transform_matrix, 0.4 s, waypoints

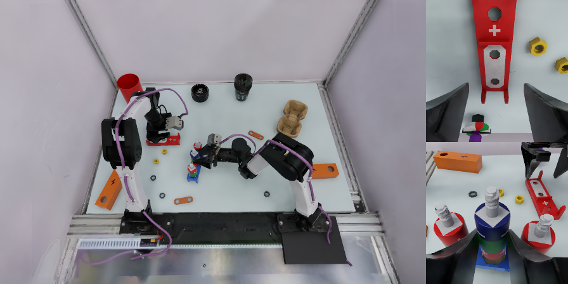R 252 113 103, 9 100 -1, 100 -9 -1, 36. L 388 298 66, 0 -17 -99, -100 -2 0, 71. Camera -183 30 969, 51 1 -86, 0 -100 -2
right matrix: 0.006 0.996 0.093 0.252 0.007 -0.093 0.996 0.113 1.000 -0.006 -0.008 0.103; gripper: 0.036
left matrix: 0.020 -1.000 0.002 0.388 -0.985 -0.020 -0.172 0.298 0.172 0.002 -0.985 0.066; gripper: 0.071

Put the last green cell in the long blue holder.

right matrix: 0.017 0.995 0.093 0.252 0.019 -0.094 0.995 0.113 1.000 -0.016 -0.020 0.097; gripper: 0.023
left matrix: 0.020 -1.000 0.002 0.388 -0.985 -0.020 -0.170 0.299 0.170 0.001 -0.985 0.066; gripper: 0.072
